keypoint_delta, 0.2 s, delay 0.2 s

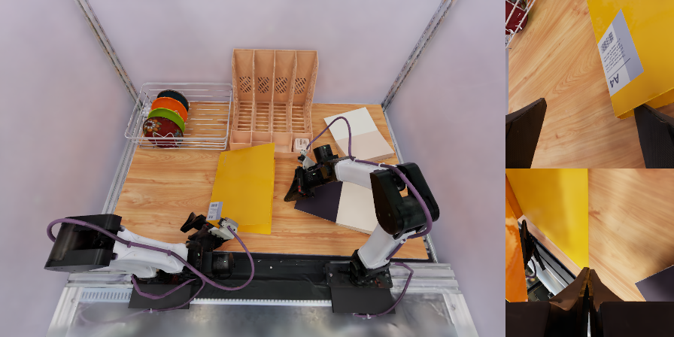R 115 803 358, -74 68 2, 67 74 -5, 0. L -177 798 268, 3 33 94, 66 70 -26, 83. Camera 855, -1 86 51, 100 1 0

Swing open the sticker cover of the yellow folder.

R500500500500500500500500500 L491506500502506496495502500
